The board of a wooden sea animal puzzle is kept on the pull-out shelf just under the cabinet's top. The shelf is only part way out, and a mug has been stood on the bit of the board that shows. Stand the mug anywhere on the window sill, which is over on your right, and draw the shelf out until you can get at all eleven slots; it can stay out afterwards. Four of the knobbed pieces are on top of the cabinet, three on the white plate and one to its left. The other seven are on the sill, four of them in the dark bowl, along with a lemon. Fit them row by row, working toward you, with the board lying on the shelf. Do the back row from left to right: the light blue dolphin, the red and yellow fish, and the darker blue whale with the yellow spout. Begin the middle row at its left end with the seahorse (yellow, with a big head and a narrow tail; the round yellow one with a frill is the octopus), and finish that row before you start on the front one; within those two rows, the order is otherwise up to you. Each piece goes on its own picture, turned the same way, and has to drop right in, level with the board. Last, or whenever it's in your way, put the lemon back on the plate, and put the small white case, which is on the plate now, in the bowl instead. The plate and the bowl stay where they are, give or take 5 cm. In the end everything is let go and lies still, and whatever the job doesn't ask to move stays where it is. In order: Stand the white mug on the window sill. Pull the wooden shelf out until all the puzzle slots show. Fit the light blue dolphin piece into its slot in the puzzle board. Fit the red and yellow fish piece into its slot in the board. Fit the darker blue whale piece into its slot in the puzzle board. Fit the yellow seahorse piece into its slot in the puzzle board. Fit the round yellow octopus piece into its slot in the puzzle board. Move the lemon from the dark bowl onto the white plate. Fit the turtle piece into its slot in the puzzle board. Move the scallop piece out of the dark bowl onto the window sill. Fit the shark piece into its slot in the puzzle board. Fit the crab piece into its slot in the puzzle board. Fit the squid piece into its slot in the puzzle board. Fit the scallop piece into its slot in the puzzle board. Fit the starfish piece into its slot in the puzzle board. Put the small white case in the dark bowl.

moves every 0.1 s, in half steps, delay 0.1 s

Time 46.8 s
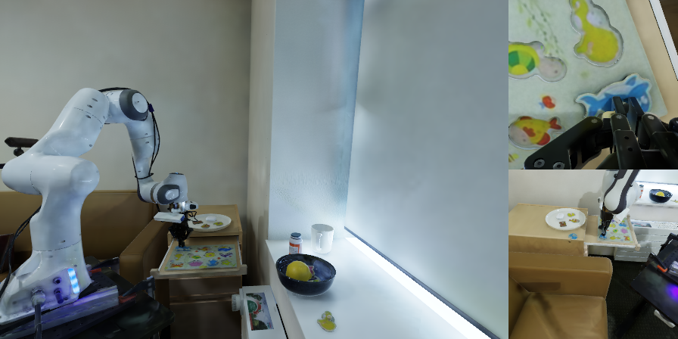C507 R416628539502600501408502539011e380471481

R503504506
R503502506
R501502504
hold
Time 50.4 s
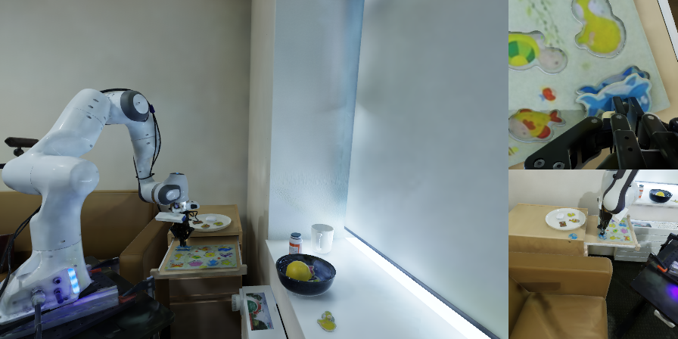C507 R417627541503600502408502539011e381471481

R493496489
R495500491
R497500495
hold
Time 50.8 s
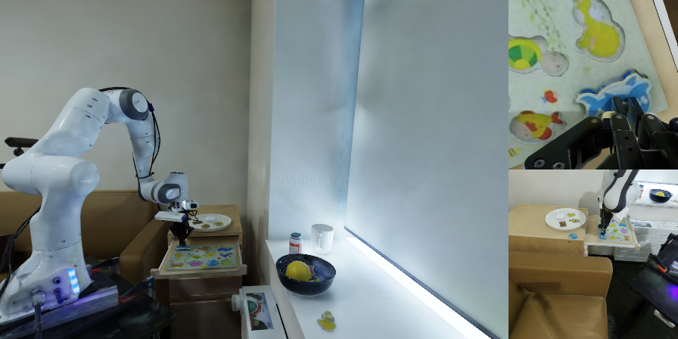C507 R416627540502600501408502539011e381470481

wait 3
R500502502
R500502502
R500504502
R500506502
R500506502
R500508502
R500508502
R500510502
R500510502
R500512502
R500512502
R500512502
R500512502
R500514502
R500514502
R499514504
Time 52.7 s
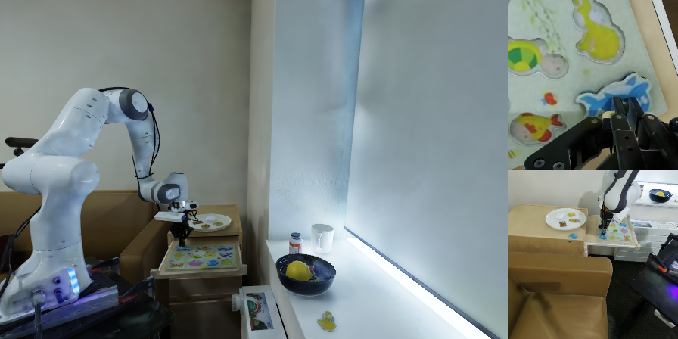C507 R416627539502600501408502539011e380470481

R501510506
R503506508
R502504512
R502504512
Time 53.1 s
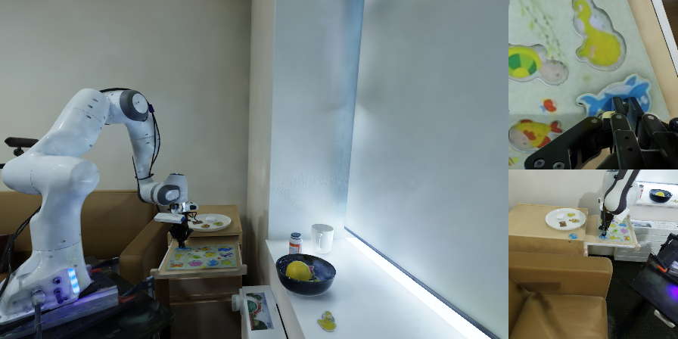C507 R416628538502600500408502539011e380471481

R502504512
R503506508
R503506505
R504506503
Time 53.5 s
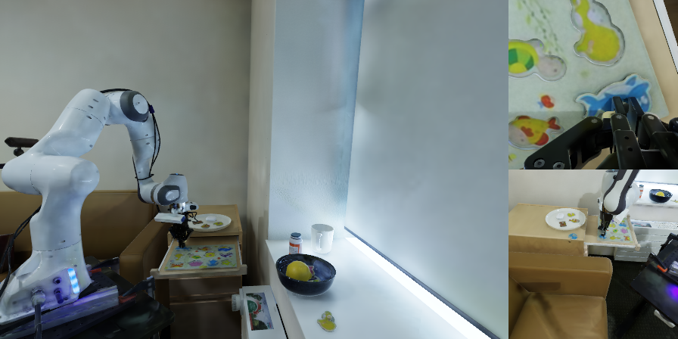C507 R416629539503600501408502538011e381471482

R504506503
R502506502
R502506500
R502506500
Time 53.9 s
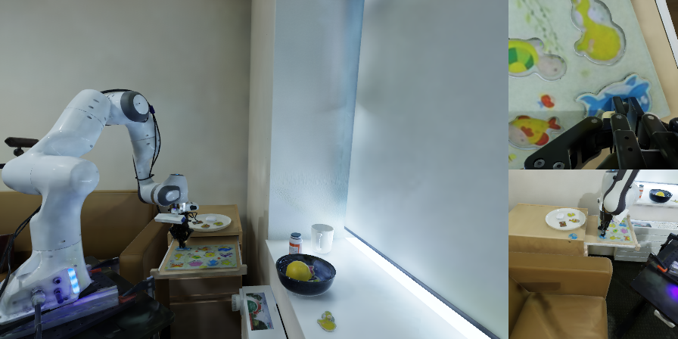C507 R416629539503600501408502539011e381472482

R502506500
R502506500
R500506500
R500504500
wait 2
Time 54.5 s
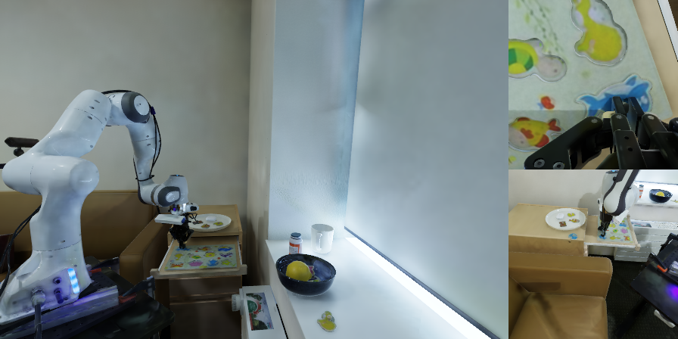C507 R416630539503600501408502539011e381472482

hold
R500500500500500500516
R500500500500500500516
R500500500500500500516
R500498500500500500508
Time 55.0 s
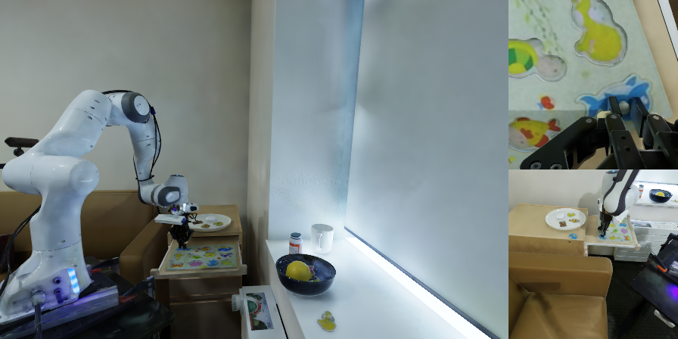C507 R416630539503600501408502539023e381472482

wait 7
R498476500
R498454500
R511430534500522502500
R521414566497544504500
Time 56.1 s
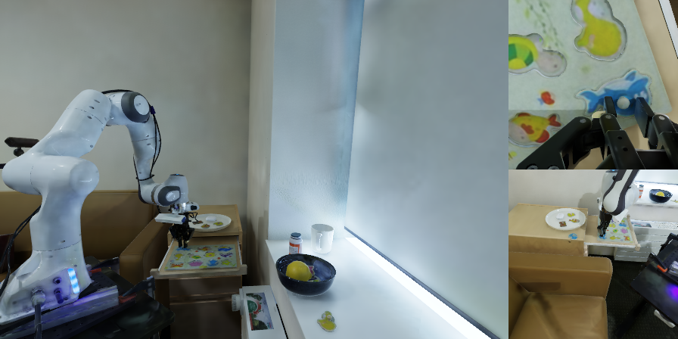C507 R417627542503600502409502541027e380471482

R534406602497572504500
R543406627497590504500
R547414642497604504500
R552426647495610503500
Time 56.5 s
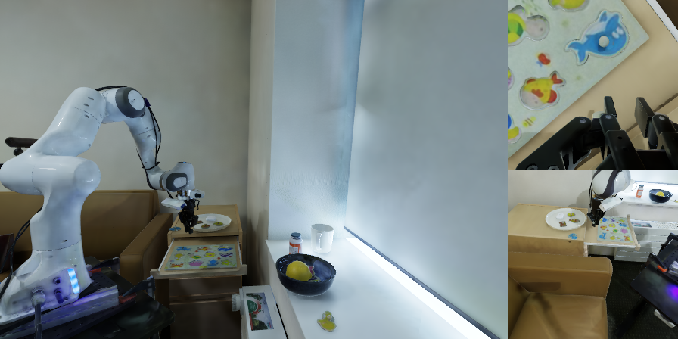C507 R422614556501600503428499569027e378470481

R558448649494608503500
R562466650494604503500
R556506635492586501500
R552538620492570499500
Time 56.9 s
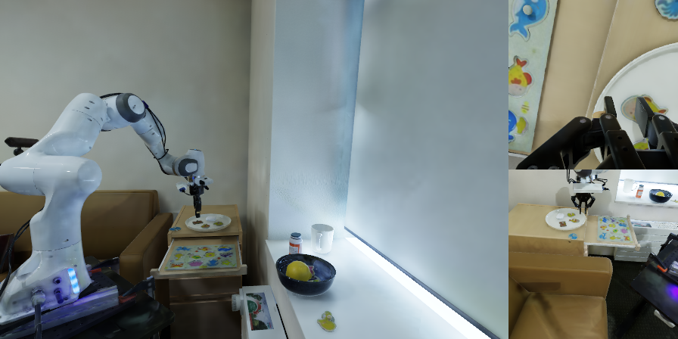C507 R430601579499600504480496598027e377478488

R537562582492546499500
R527572550492528497500
R519556525492516497500
R512532512494508499500
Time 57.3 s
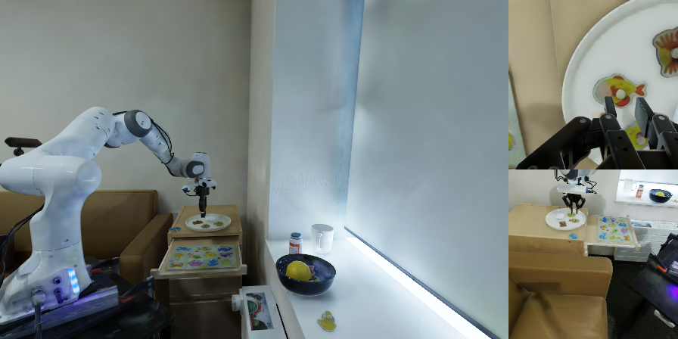C507 R433608589499600503498497600027e378490494

R509510505494506499500
R508500501496504499500
R506496499494504501500
R505500495494504501500
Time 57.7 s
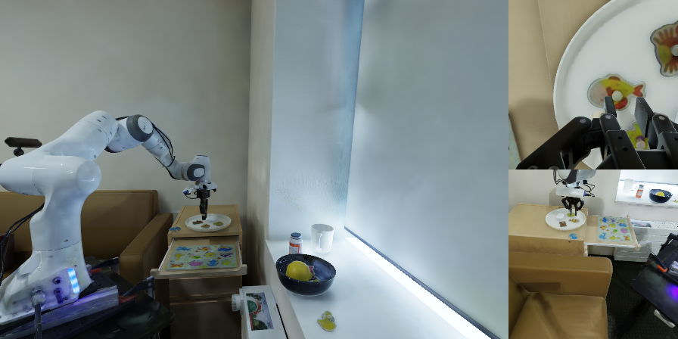C507 R434611590500600502499498600027e379494496

R505502497
R504504499
R502506498
R502504498
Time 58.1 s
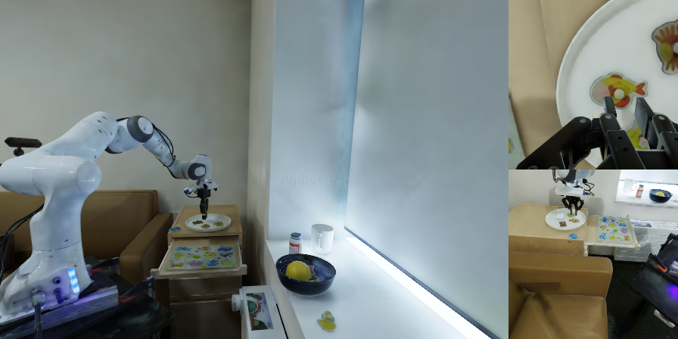C507 R434611590499600500501500600027e379495496

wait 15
R500508500502498500500
R500518500504498503500
R502528502
R501538504506498503500
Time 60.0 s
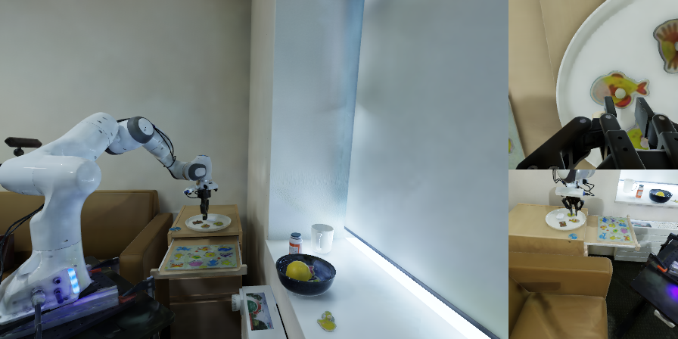C507 R435611590499600500501500600027e380496496

R499542506506498503500
R499544510508498501500
R498540514508498501500
R498536514508496501500
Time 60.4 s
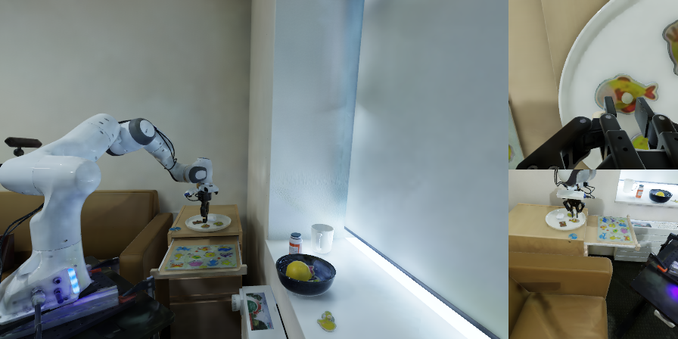C507 R435616589499600500502500600027e381498497

R500528516508496501500
R500524516508498501500
R500520518508498501500
R500518518508498501500
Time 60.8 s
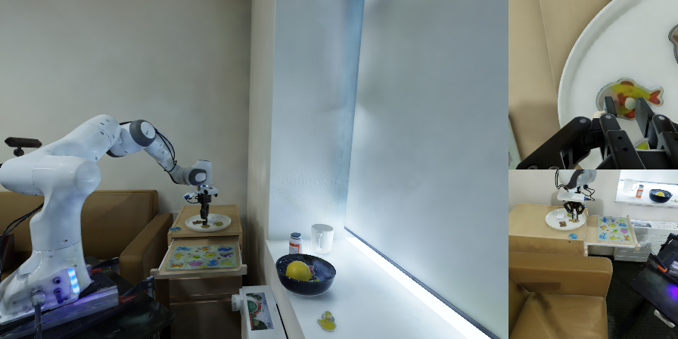C507 R435618588499600499502501600027e381499497

R500516518508498501500
R501516518508498501500
R501516518508498501500
R502514514506498501500
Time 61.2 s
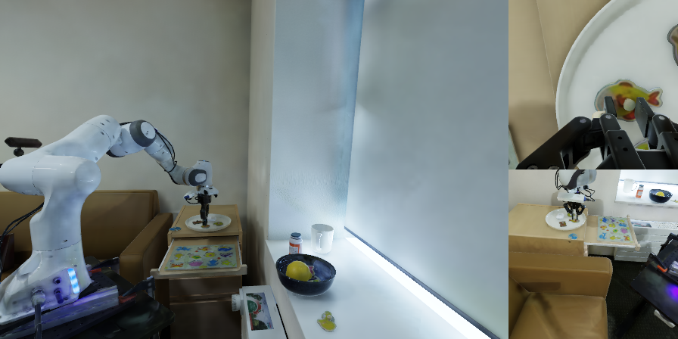C507 R435619589498600501502499600027e381499497

R501510510504498501473
R501504508502498500473
R499500506502498500476
R500498502500498500485
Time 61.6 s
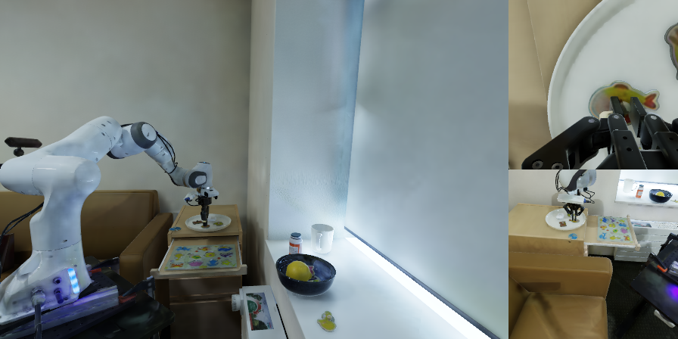C507 R435620590498600503501497600011e381500497

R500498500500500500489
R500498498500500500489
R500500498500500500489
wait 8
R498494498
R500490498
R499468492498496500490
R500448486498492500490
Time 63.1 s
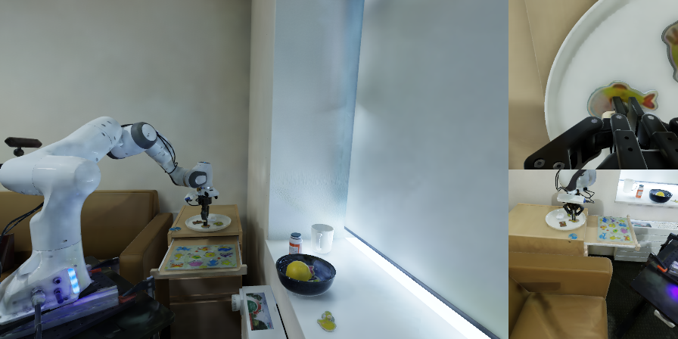C507 R435620591498600503500497600011e381499497

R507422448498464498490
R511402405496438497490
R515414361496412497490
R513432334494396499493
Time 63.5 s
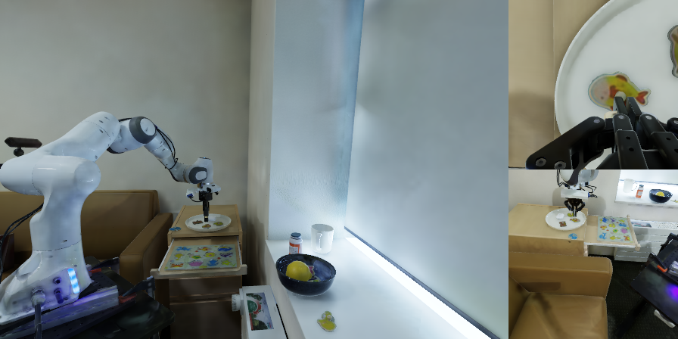C507 R438612587499600504480496598004e382493494

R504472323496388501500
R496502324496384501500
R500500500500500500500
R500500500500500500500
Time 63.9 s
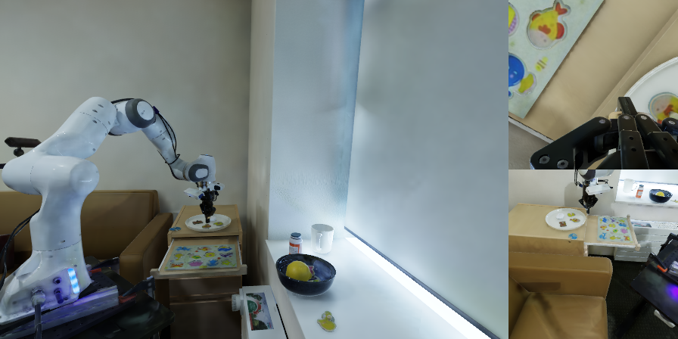C507 R442609567498600502435497576000e385479486

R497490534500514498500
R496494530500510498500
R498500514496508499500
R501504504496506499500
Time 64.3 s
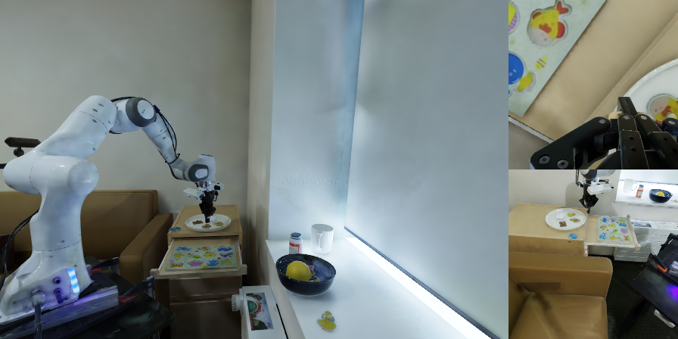C507 R442608569498600504435496576000e386478485

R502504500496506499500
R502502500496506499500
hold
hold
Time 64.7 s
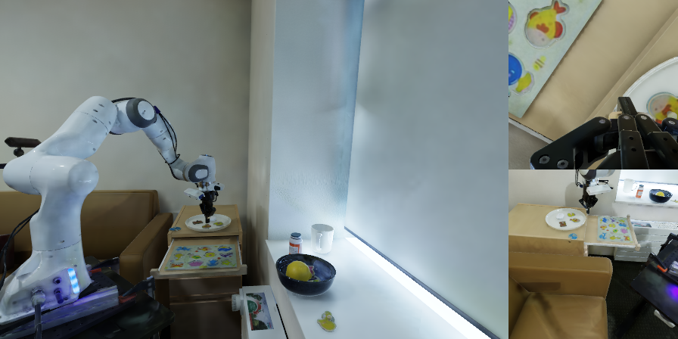C507 R442609569498600504436496577000e386479486

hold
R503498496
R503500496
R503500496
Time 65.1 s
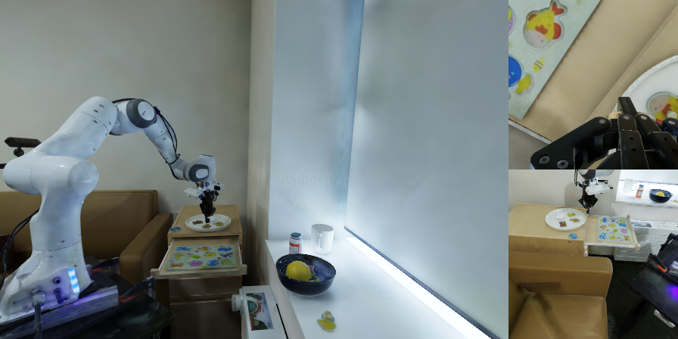C507 R442609569497600503437496578000e386479486

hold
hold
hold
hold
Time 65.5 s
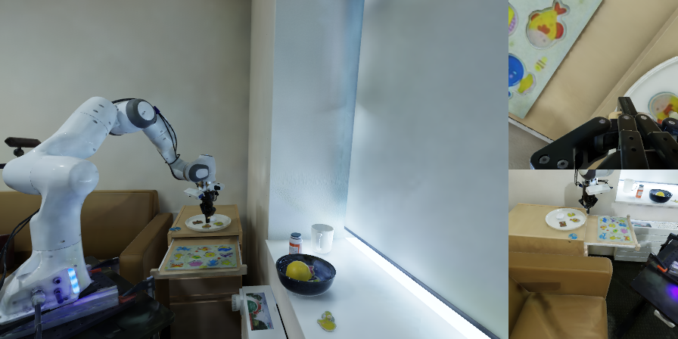C507 R442609569498600502437497578000e386479486

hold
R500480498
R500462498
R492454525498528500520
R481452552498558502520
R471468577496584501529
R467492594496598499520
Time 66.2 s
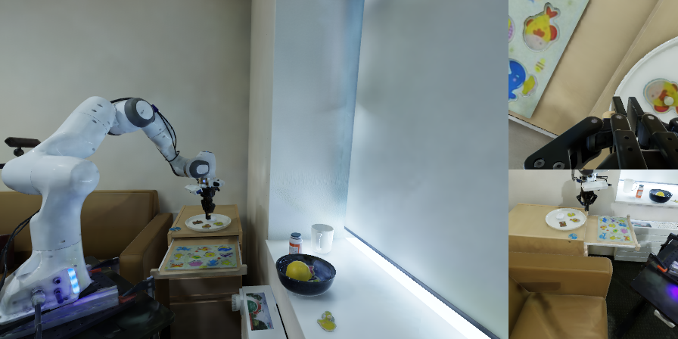C507 R442604572499600501451499587015e384480487

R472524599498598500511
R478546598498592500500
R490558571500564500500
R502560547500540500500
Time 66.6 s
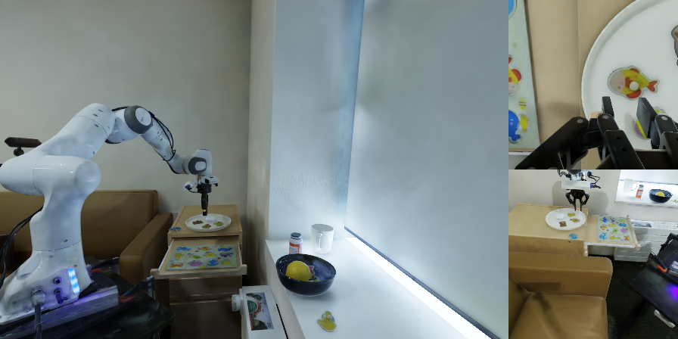C507 R436604584500600499497501600031e380487492

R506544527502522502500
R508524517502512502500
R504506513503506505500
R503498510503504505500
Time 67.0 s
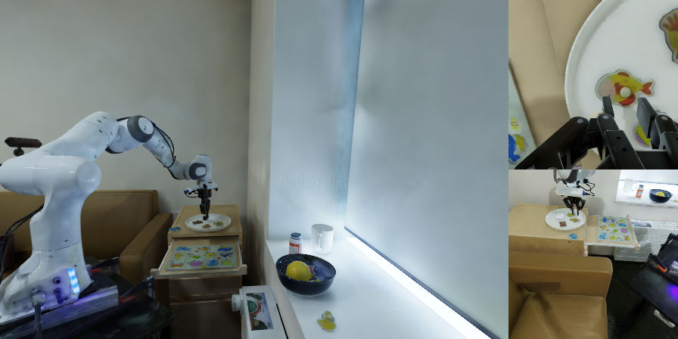C507 R437611588502600498509502600031e380495496

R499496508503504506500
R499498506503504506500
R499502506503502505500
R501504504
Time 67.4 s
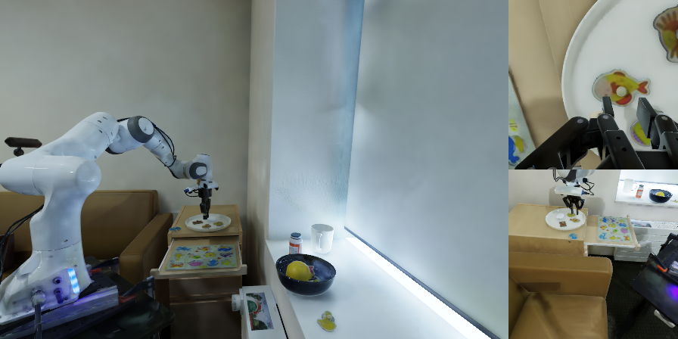C507 R437610589500600498510502599031e380495496

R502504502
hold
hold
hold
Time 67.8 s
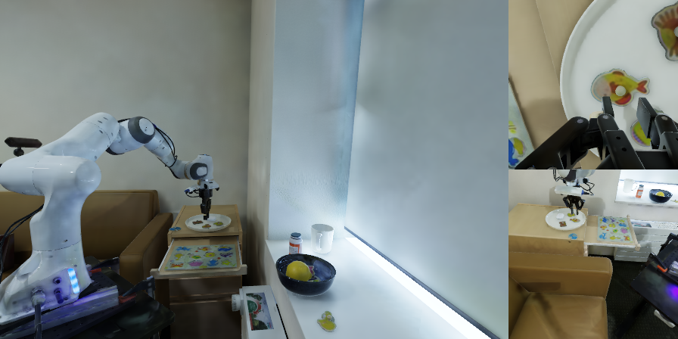C507 R437610589500600499511501599031e381496496

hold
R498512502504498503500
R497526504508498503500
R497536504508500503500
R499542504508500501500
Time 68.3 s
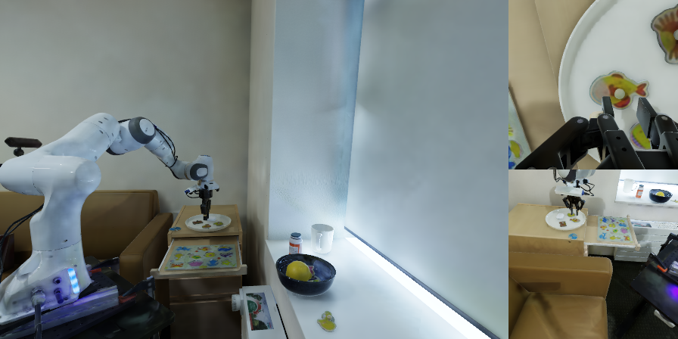C507 R436612589498600500510500599031e381497496

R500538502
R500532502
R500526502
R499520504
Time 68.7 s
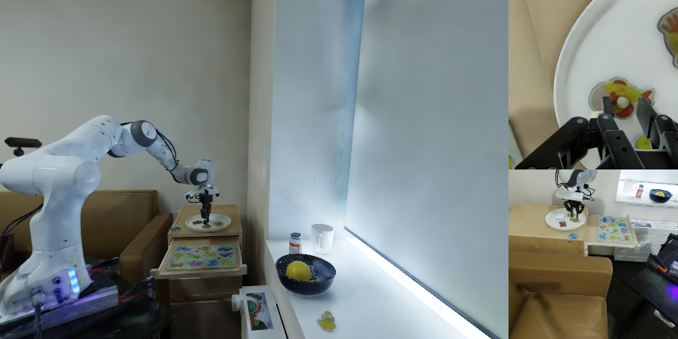C507 R436617589497600501510499599031e382499497

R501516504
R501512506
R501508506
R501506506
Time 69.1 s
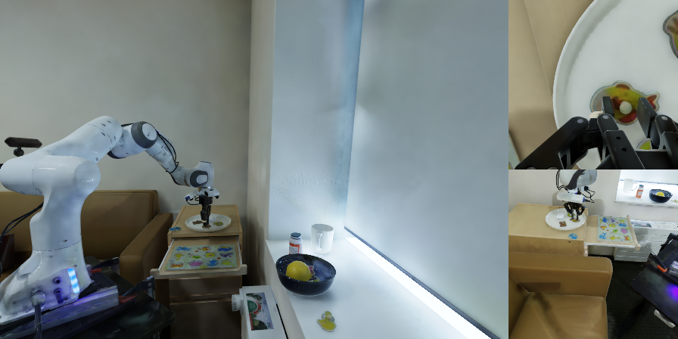C507 R436620589497600501510499599031e382500497

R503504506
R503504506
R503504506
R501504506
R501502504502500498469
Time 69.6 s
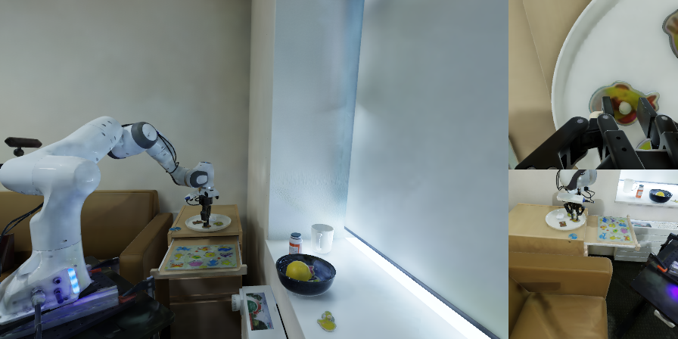C507 R436620589498600502510498599031e382501497

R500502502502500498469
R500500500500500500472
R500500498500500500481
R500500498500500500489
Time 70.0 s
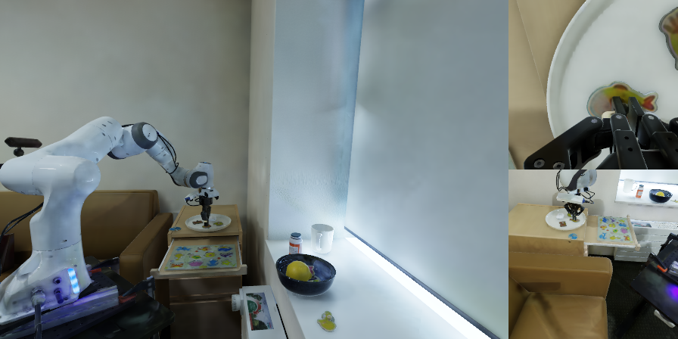C507 R436620590498600503510497599011e382501497

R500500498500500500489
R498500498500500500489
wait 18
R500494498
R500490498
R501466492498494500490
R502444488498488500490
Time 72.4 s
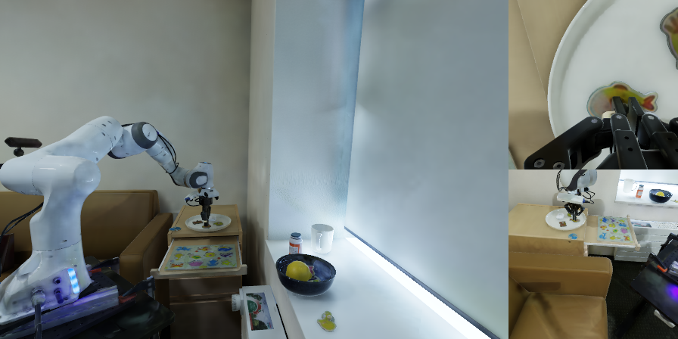C507 R436620590498600503510497599011e382499497

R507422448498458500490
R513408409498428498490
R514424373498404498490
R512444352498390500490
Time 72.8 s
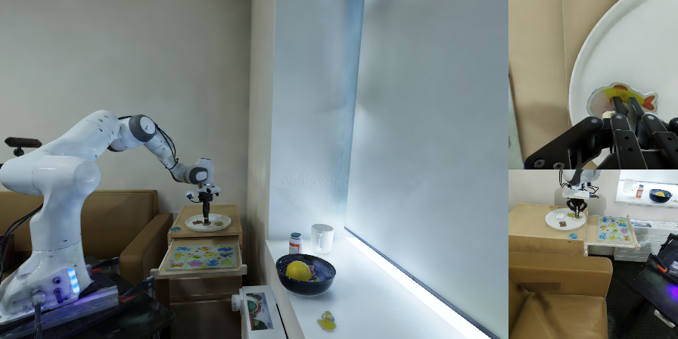C507 R438613583498600502487497599011e382492494

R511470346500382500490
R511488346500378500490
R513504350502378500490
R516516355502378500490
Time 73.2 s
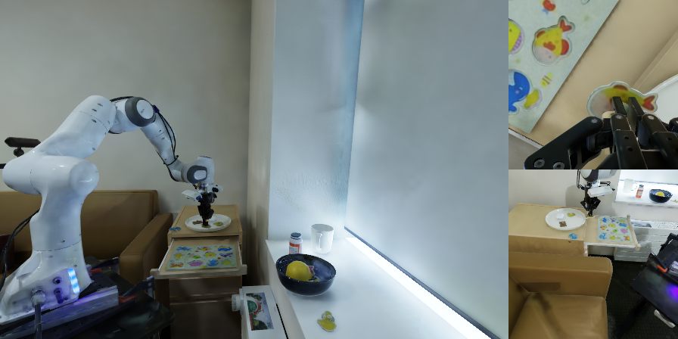C507 R440611562497600500433498574011e386477484

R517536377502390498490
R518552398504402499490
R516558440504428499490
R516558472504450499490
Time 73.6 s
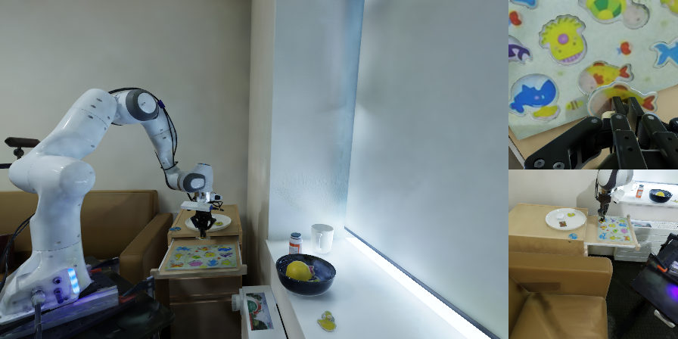C507 R440619542496600498404497526011e392472478

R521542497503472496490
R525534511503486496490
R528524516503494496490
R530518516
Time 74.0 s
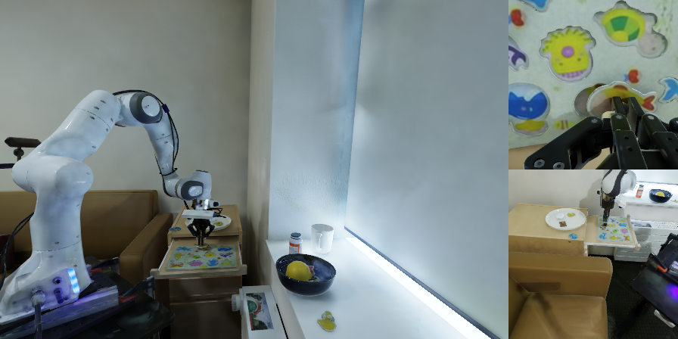C507 R438626538495600498401495509011e395474478

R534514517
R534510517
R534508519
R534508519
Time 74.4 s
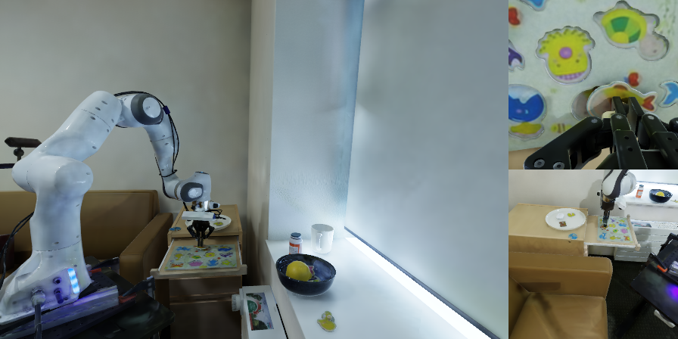C507 R438627538495600498400495509011e395474478

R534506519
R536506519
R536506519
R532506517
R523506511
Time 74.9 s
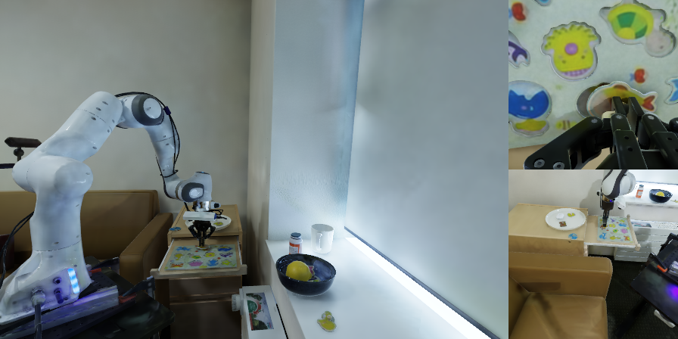C507 R441627539496600499400496509011e396475478

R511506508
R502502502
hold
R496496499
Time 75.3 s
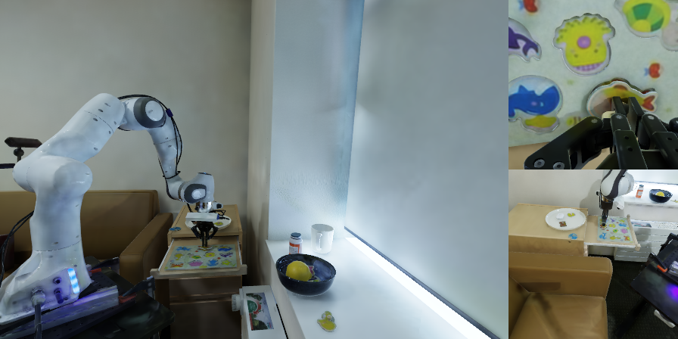C507 R443628540497600499400497509011e397477479

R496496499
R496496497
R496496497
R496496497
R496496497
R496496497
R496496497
